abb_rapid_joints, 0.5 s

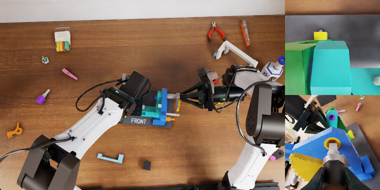R joints -8 121 72 -75 -78 -93, 324 -131 127, 3 98 -17, 85 -12 -51, 22. L joints -35 97 66 -42 -9 -25, 313 67 87, 30 -4 -95, -14 -99 -1, 14. Camera 33 35 906, 36 -2 -93, -4 -100 1
T_ROB_R: MoveAbsJ [-8.1,120.6,71.8,-74.8,-77.7,-93.4], vmax, fine, tool0;
T_ROB_R: g_MoveTo 21.8;
T_ROB_L: MoveAbsJ [-34.9,96.8,65.5,-41.7,-8.7,-25.0], vmax, fine, tool0;
T_ROB_L: g_MoveTo 14.3;

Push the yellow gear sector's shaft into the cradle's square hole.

T_ROB_R: MoveAbsJ [-8.0,120.9,70.9,-74.5,-78.6,-93.6], vmax, fine, tool0;
T_ROB_R: g_MoveTo 7.1;
T_ROB_L: MoveAbsJ [-34.9,96.8,65.7,-41.8,-8.7,-25.0], vmax, fine, tool0;
T_ROB_L: g_MoveTo 0.0;
